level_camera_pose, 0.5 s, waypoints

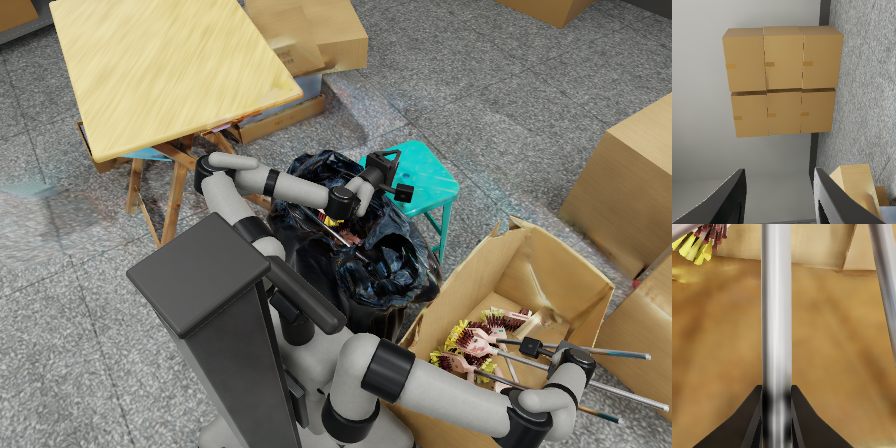R 560 1191 434, 21 97 14, 50 -23 84, 14. L 154 898 888, 64 8 76, -6 100 -6, 34. Camera 1695, 0 80 60, 100 0 0
R640798358521597514550477584014 L538725472564508576494600494034

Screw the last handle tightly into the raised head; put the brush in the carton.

R639801359522597514549477584000 L538725472564508576494600494035
